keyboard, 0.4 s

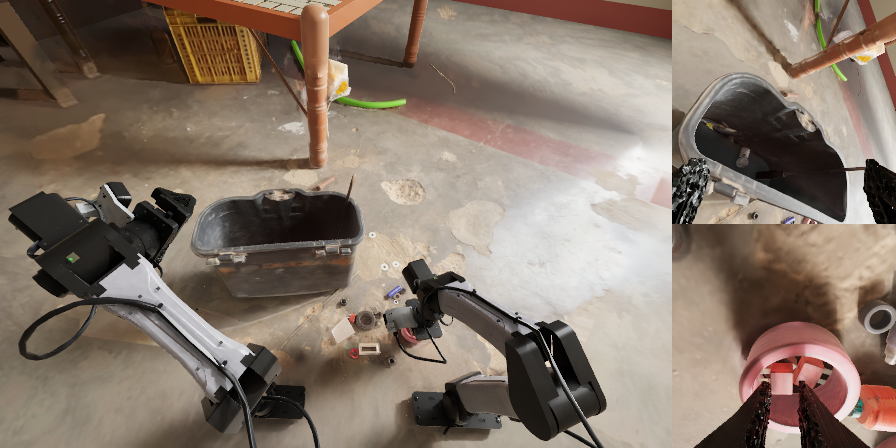R 225 811 276, 1 100 0, -13 0 99, 19. L -292 423 349, 12 49 86, 64 -71 31, 94. Camera 850, 0 78 62, 100 -1 0

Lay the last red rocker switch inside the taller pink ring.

R> d2 r35 s8 k2 e1 l2
